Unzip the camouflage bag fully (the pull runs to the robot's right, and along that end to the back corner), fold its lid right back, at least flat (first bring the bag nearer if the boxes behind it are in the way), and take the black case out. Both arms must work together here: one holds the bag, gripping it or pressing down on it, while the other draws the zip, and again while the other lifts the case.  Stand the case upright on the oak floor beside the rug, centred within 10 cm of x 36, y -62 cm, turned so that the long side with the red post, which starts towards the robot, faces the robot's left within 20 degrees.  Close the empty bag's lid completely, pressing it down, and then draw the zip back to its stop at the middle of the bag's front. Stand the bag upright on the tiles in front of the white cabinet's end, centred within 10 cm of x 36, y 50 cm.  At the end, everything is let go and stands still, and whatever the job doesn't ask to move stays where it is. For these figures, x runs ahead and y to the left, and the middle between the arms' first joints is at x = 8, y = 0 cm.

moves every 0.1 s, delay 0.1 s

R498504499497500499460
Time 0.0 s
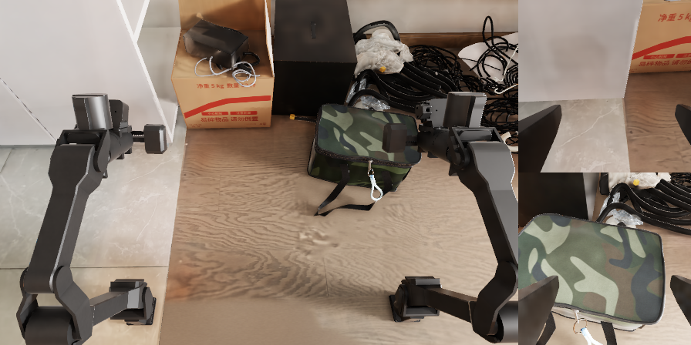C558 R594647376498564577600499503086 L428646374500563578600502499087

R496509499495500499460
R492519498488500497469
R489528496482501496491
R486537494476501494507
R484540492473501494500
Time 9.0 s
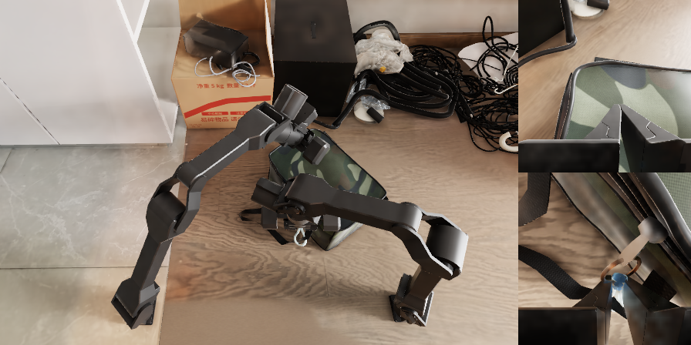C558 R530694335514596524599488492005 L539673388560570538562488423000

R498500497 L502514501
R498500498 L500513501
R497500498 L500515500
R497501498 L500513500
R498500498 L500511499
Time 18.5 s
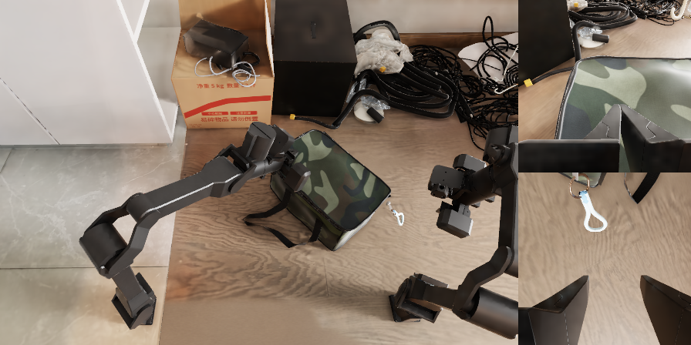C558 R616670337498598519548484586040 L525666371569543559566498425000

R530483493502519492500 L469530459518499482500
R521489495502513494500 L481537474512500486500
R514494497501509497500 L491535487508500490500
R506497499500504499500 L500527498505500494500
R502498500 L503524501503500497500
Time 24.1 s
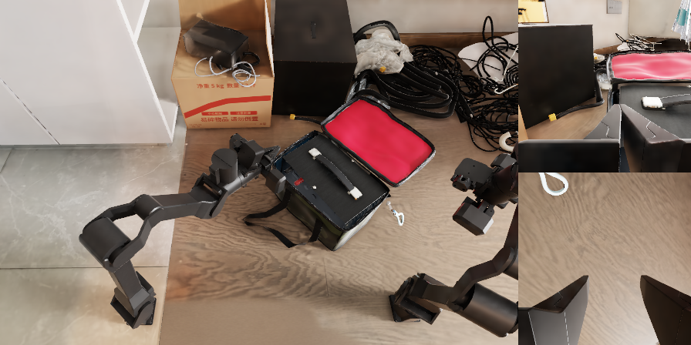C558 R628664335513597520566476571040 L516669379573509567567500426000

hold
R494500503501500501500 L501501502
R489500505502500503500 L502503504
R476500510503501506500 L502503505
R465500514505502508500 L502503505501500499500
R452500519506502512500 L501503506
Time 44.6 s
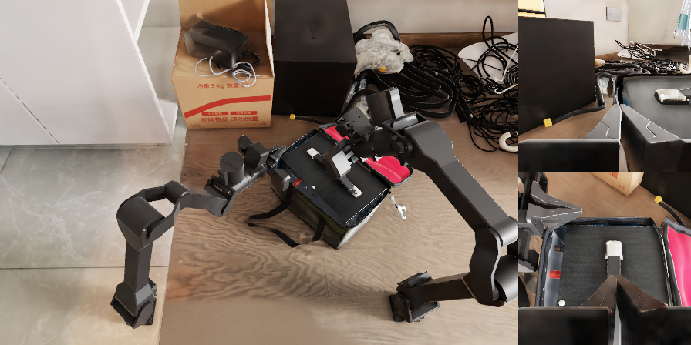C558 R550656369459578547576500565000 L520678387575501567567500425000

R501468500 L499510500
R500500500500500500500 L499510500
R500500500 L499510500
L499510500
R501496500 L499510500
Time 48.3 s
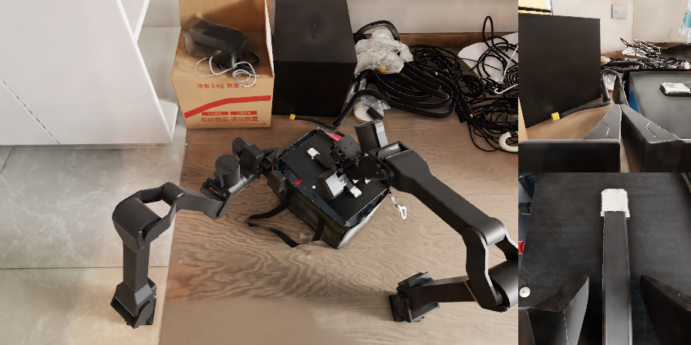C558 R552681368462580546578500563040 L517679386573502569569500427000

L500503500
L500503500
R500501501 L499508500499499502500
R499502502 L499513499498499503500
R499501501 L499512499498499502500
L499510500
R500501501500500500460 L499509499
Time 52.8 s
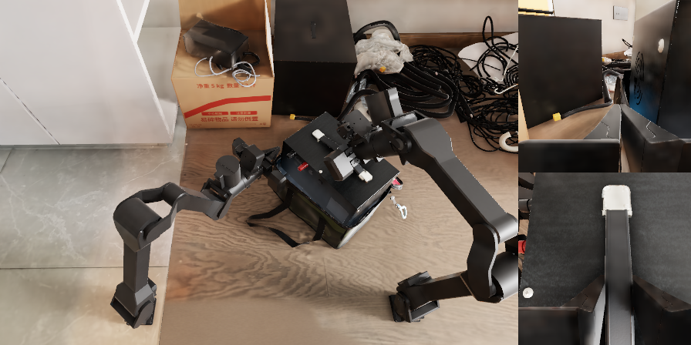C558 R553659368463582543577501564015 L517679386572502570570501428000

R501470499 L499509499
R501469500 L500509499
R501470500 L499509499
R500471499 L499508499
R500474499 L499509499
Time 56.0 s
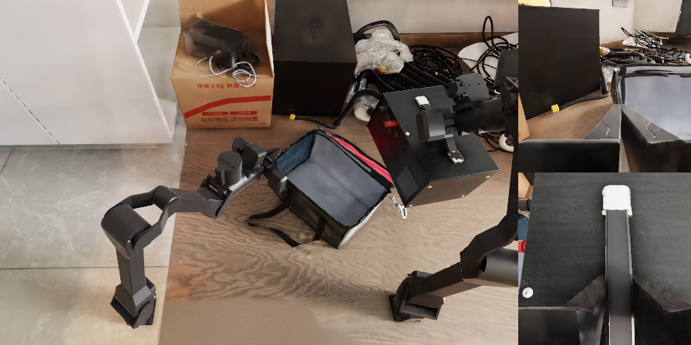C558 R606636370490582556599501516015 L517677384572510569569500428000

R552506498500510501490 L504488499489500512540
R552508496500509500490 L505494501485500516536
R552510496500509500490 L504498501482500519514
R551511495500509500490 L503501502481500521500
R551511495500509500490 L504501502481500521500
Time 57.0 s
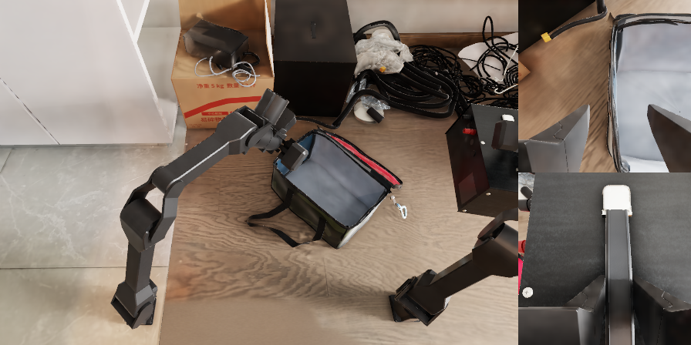C558 R655649367509583556598502482015 L521673385544579542569500428044

R515532497 L501500500494500507500
R509537499 L501501500497500503500
R506540499
R504541499
R504541499
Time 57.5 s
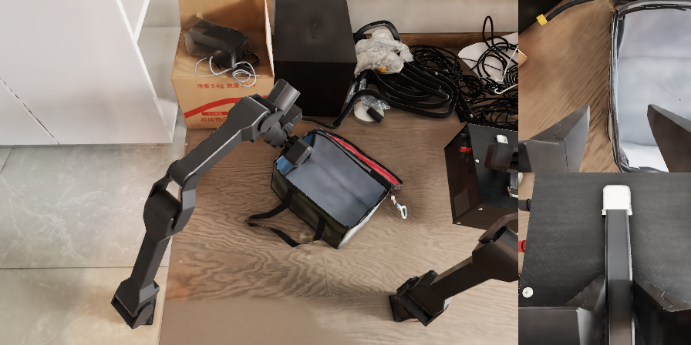C558 R661669365509582556598503481015 L521673385537586536569500428044

R503530500
R501518501
R500512500
R499510501
R499510500
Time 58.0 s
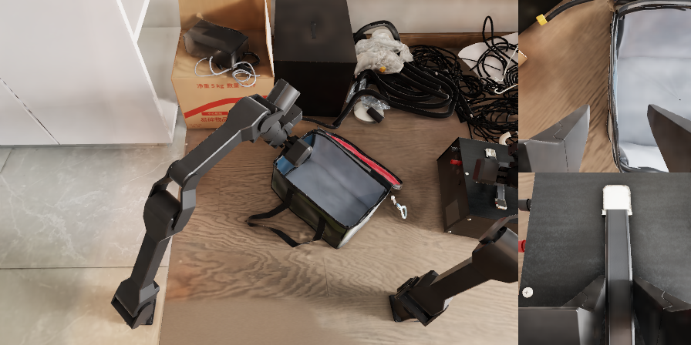C558 R662681365509582556598503481015 L521673385537586536569500428044

R499511500
R499508499
R499506498
R500504498
R500504498
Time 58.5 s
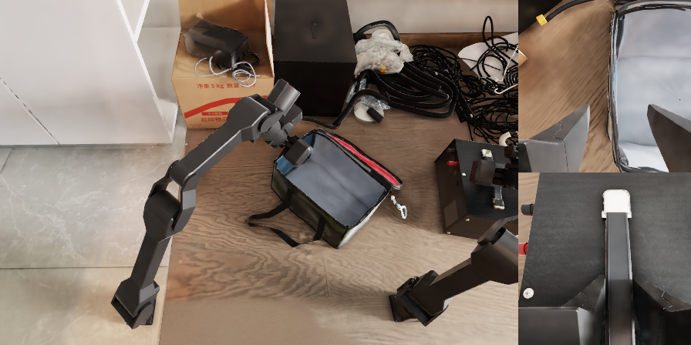C558 R662682365509580559598502482015 L521673385537586536569500428044

R499504499
R500504499
R500504499
R500502499
R499502500
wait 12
R500501500499500500526 L500507500
R500501500499500500526 L500515500
R500500500500500500522 L500521500
R499503499 L500521501
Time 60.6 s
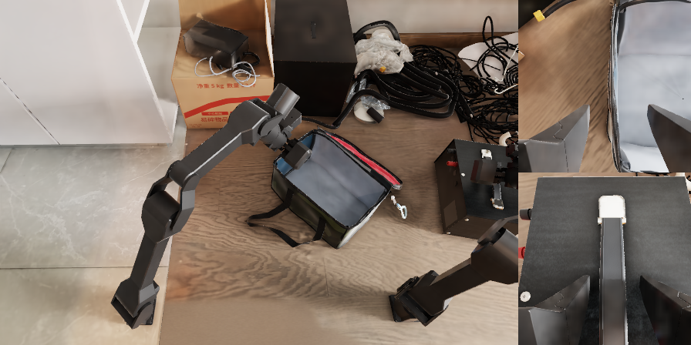C558 R662682366510580559598501482040 L521677385537586536569500428044

R498503499 L500519500
L499518500
R499493498498500500500 L499516500
R499484496497500500500 L500516500
R499473494496500501500 L500509500
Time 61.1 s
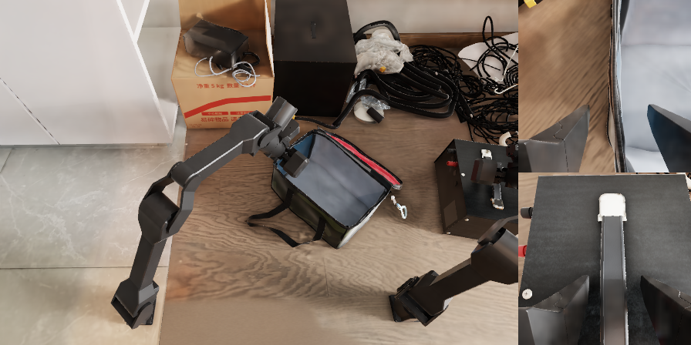C558 R662680365510581558598501481040 L521686385537586536569500428044

R499468493495500501500 L500503500
R499471494495500501500 L500502500500500500495
R499478495496500501500 L500502499500500500495
R499489498 L499502499500500501492
R500497499 L498501501500500501492
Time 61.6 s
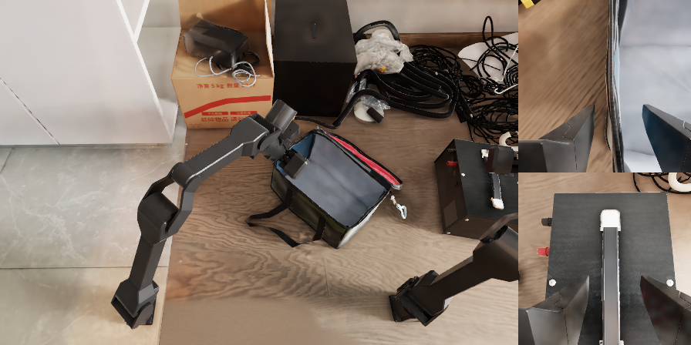C558 R662667363508585552598501482040 L522687385538585537569500428037

L500501500499500500495
L500501500500500500492
L501500499500500500492
L500501500500500500492
L499500501500500500494
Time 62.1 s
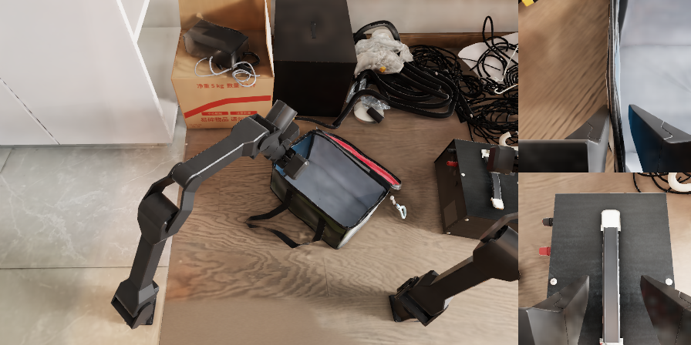C558 R662667363508585552598501482040 L521688385537585536569501428018

L500500500500500500492
L501499500500500500495
L500500500500500500495
L500500500500500500496
hold
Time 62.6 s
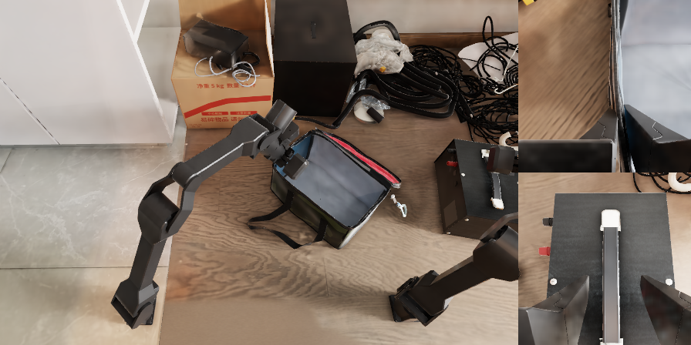C558 R662667363508585552598501482040 L521688385537585536569501427003

L500499500
R498499501500497499495 L498499495500497500506
R496499503499495497495 L495500489499494501500
R492498506498488494494 L493500487499492501500
R488498507497483492500 L493500487499491501500
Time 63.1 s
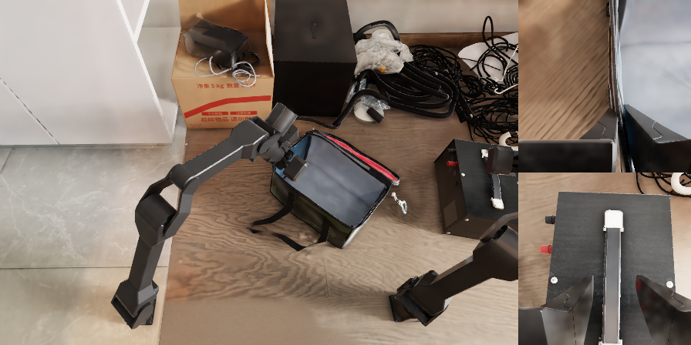C558 R661667363508585552599499487033 L520688382535586537572501431003

R485497509496478489500 L492499487499491501500
R483497510495476488500 L492499486499491501500
R482496511495474487500 L492499486499491501500
R482497511495474487500 L492499486499490501500
R482497511495474487500 L493500485498490501500
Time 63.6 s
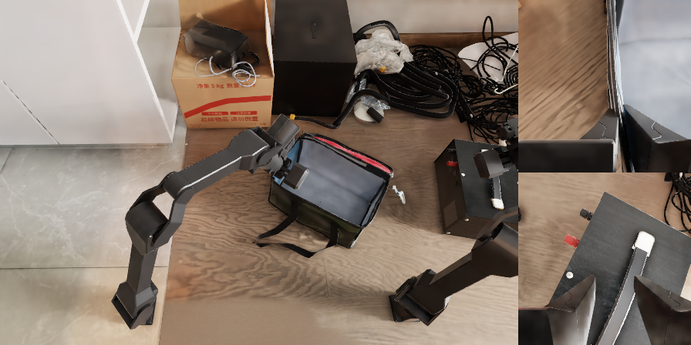C558 R653665368504587548594480528030 L517688375527587540582501443003

R482497511495474487500 L493500485498491501500
R482496510496474487500 L493499485499491501500
R482497510496474487500 L494499485499491501500
R481498510495474487500 L494500485498490501500
R482498510495474487500 L494500485498490501500
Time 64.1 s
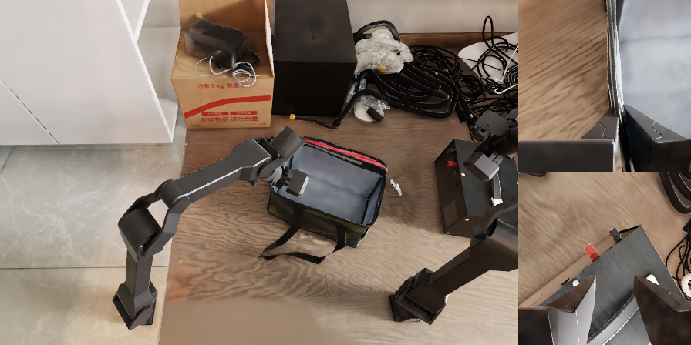C558 R644664373503590543565465567030 L514687367519589542590501456003

R480499510496473489500 L495499485499490501500
R479500511497473491500 L495499485499491501500
R476501511498472492500 L496500485498491501500
R475502511499472493500 L496499485498490501500
R474503511499471494500 L496500484499490501500
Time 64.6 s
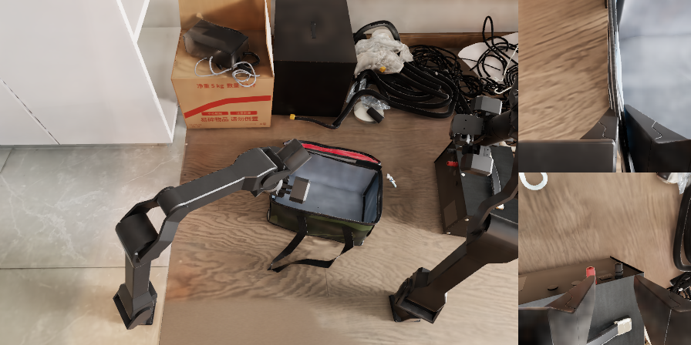C558 R633664378499592539520462590030 L512687359511590542596502471003

R475504511498471495500 L497500484499490500500
R475504511498471495500 L497500484498490500500
R475504511499471494500 L497499484498490500500
R474504511499471494500 L498499484498491501500
R474504510499472494500 L499499485499491501500
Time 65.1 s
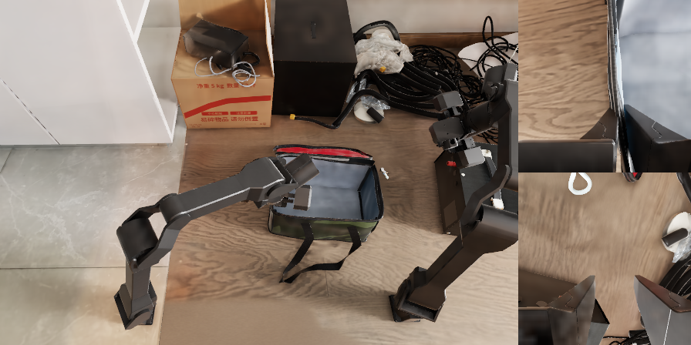C558 R620666384488593534470464588030 L511687351504591540599502488003

R474504510499472495500 L499500484499490501500
R475504511499471495500 L499500484498490500500
R478504509499474495500 L499499485498490500500
R480504508499477495500 L500499485498490500500
R486502505499485497500 L500500485499490500500
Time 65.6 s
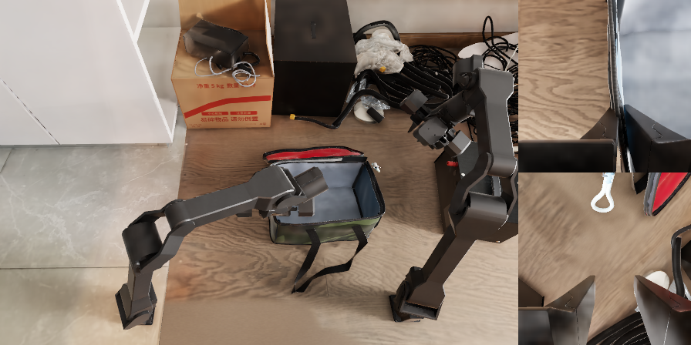C558 R608668389482595525429470564030 L511687343496592538600502504003

R491501503499490498500 L500500486499491500500
R497500501500496499500 L499500492499495500500
L499500498
L500500500
hold
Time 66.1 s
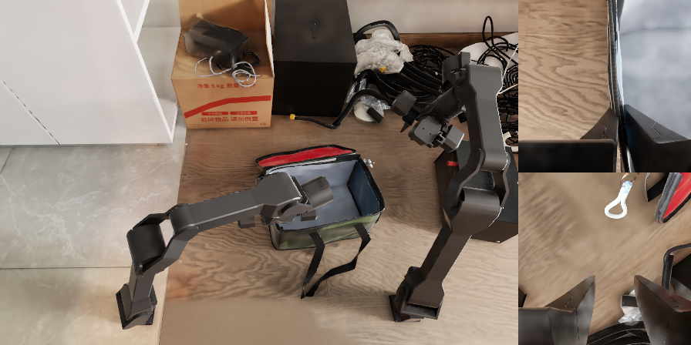C558 R604669390481596522421472555030 L511687339493593536599502514003

hold
hold
hold
L499500500500500500533
L499501500500500500533
L500500500500500500521
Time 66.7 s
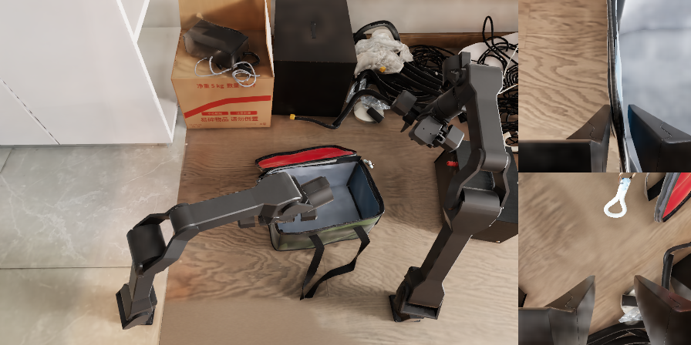C558 R604669390481596522421472555030 L511687339493593536599502514024

hold
hold
hold
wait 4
L500490500
L500480500
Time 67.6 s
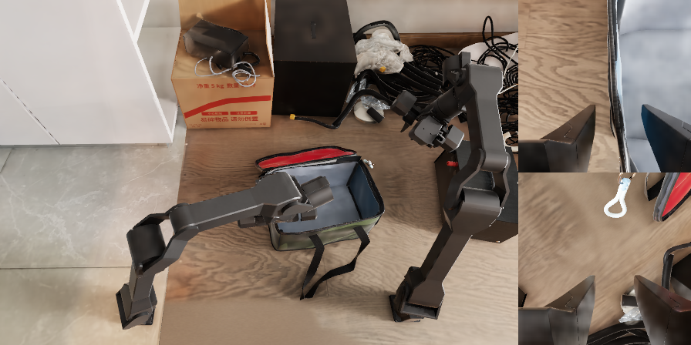C558 R604669390481596522421472555030 L511686339493593536599502514035

L499471502
L497468503
L490476509507508498465
L485486514513517496465
L480495519517522496481
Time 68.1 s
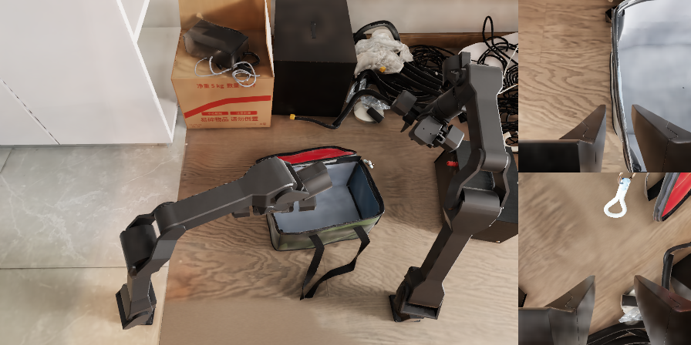C558 R604669390481596522421472555030 L508674341497591542600499508010

L477498520518523495500
L476500522519523495500
L476501521519523495500
L477501520518523495500
L477501521518523495500
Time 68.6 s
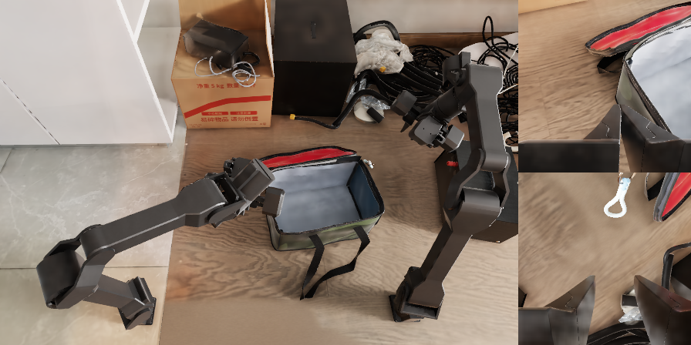C558 R604669390481596522421472555030 L496674351525573563594496467000

L481505520518523495500
L484509519518523495500
L490521522516516492500
L494532526514509490500
L499542527512506489500
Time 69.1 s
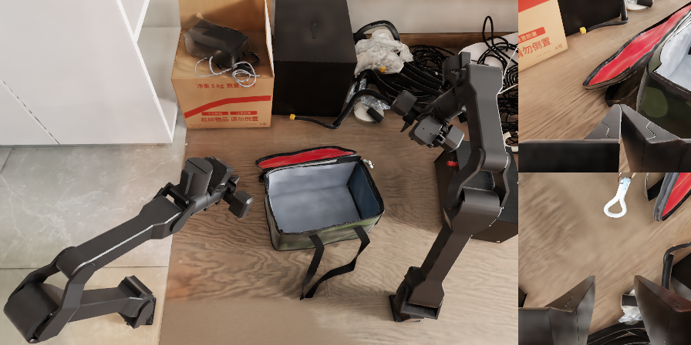C558 R604669390481596522421472555030 L488680362555550568578500437000

L502544526512506489500
L504544525512506489500
L504543525511506489500
L503532518509504492500
L502522511506503495500
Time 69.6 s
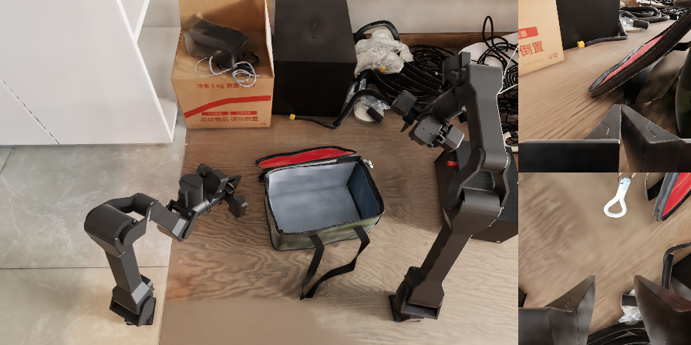C558 R604669390481596522421472555030 L489702375568524569571500430000

L501510506502501498500
L500504503
hold
hold
hold
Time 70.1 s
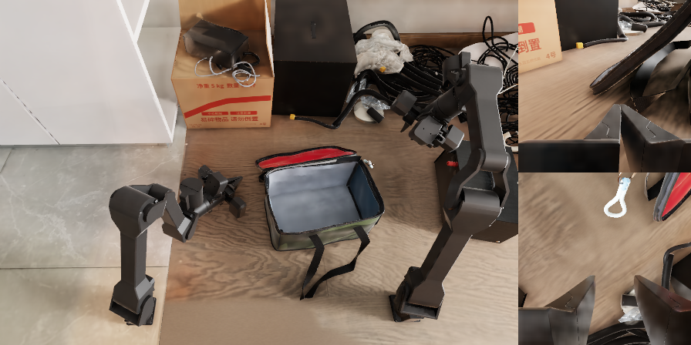C558 R604669390481596522421472555030 L489706377570520569570500429000

hold
L510499502501502500500
L518500503500503500500
L527500505500505500500
L529501506500505500500
L530500507500505500500
L529500508500505500500
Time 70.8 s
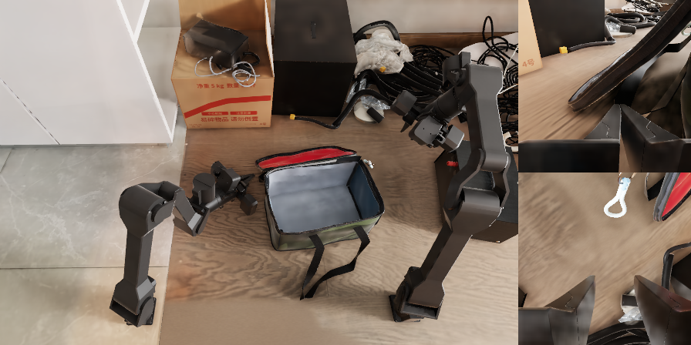C558 R604669390481596522421472555030 L500706380574520564565500424000

L516497513500501500500
L503493518500498500500
L497492520499497500500
L495491523500496500500
L495487522500496500500
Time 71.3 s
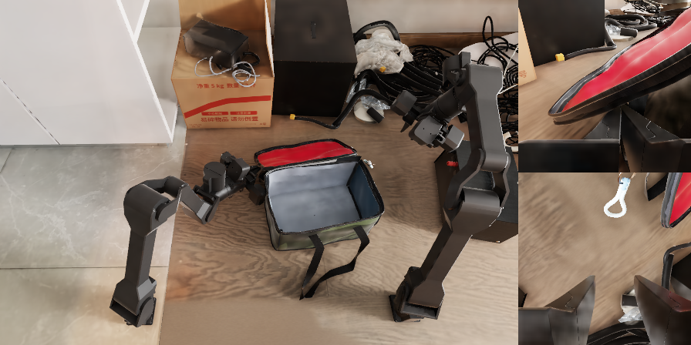C558 R604669390481596522421472555030 L505704388574520564565500424000

L495485522500496500500
L495477522500496500500
L495471521500496500500
L496466518
L497465514500498500500
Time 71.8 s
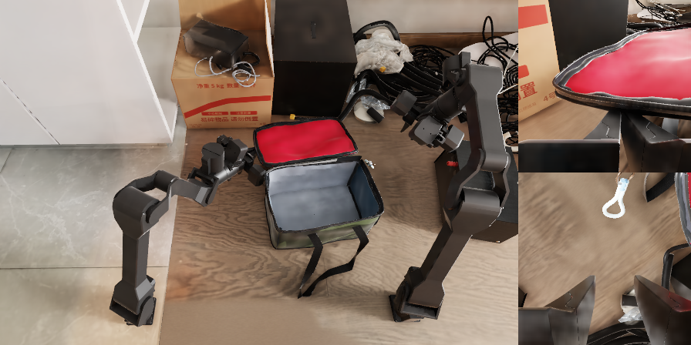C558 R604669390481596522421472555030 L503693398570521569570500429000

L498463509
L498462506
L500462500
L501462495
L502463490500501500500
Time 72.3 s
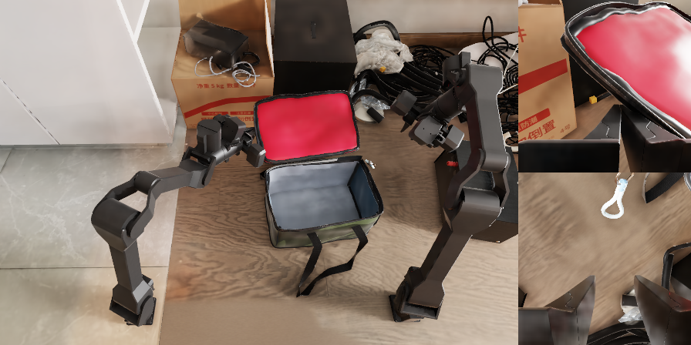C558 R604669390481596522421472555030 L502675401569521570571500430000

L503464487500502500500
L505467482500503500500
L506468478500504500500
L506472474500505500500
L506475471500505500500
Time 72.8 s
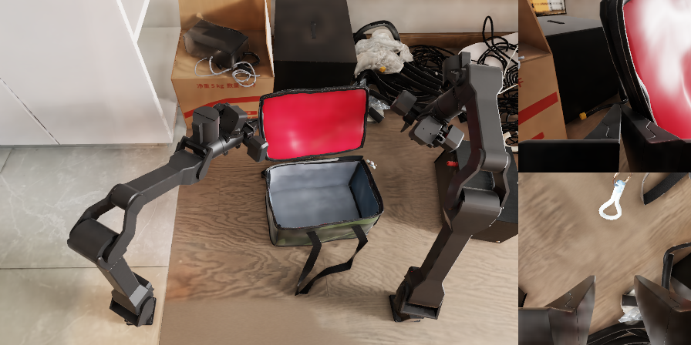C558 R604669390481596522421472555030 L504658393572521567568500427000

L507480468500506500500
L508484466500506500500
L509489464500507500500
L508493463500507500500
L507498463500507500500
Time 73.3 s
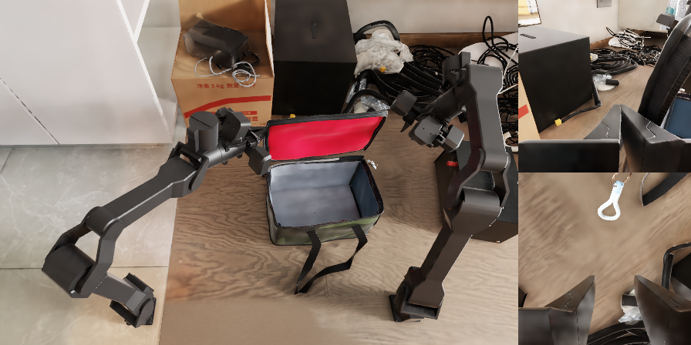C558 R604669390481596522421472555030 L508649377578520559560500420000

L508502462499507501500
L506506467493503511500
L503509472487499520500
R492506499497500501500 L500509475484496524500
R484510497495500501500 L501511475484496524500
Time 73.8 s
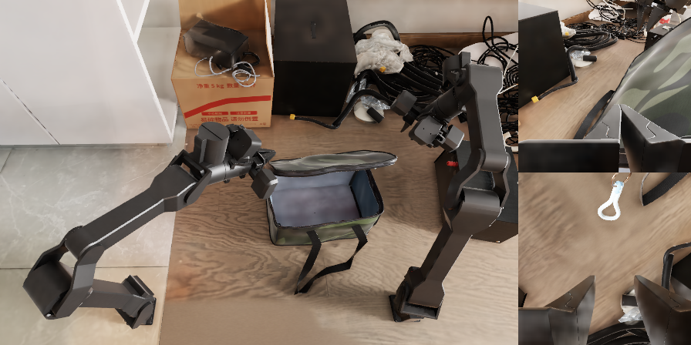C558 R604669390481596522421472555030 L511651360576541551556500417000

R473517495492499502500 L501511476484496524500
R467521494490498503500 L501512475484496524500
R471519494491499503500 L500509481488497518500
R477515495493499502500 L499506487492498512500
R489507498496500501500 L500503495496499505500
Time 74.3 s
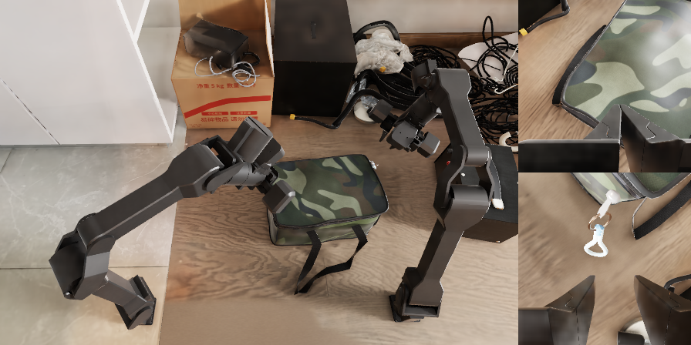C558 R591677387478597508421477557030 L512655349552576540560500420000

R496503499
hold
hold
hold
hold
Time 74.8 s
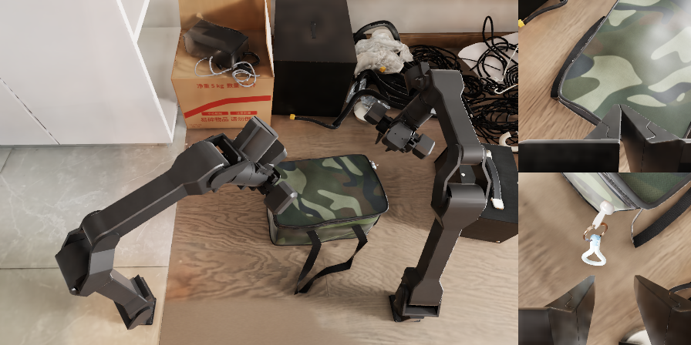C558 R589678386477597506421478558030 L512656348550578538561500421000

hold
L504508504498501500500
L509515506496502499500
L514525510493502499500
L517530512492503499500
R499509497497500500500 L515531512492503498500
R498518493493500500500 L514529511492502498500
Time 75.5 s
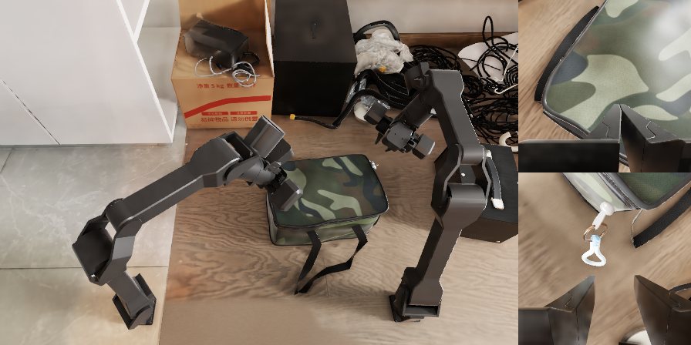C558 R589679386477597505421479558030 L517666353552581529558492419000

R497525491490500500500 L508522506495501499500
R497527491490501500500 L503515502
R498524493491501499500 L501511500
R497519496492500499500 L500512500
R497517497493500499500 L500512500
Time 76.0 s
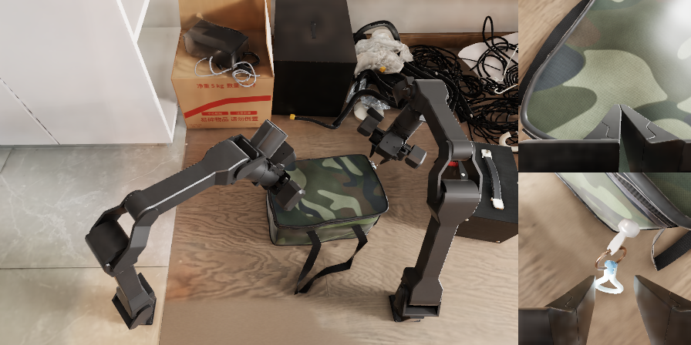C558 R588690382478597491422488561030 L520675355554581524557487419000

R497518497493500500500 L499515499
R498511498496500500500 L499513499
R499504499 L499511498
R500500500500500500470 L499510498
R501500501500500500470 L499511498
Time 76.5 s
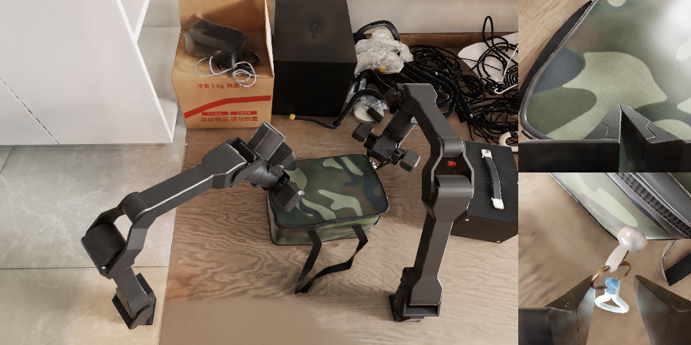C558 R587695381479596484421493561023 L521675355556579526556487419000

R501500500500500500484 L499511498498500503500
R499500500500500500494 L499510498
R499500500500500500494 L499509498
R500500500500500500494 L498510498
L498510498
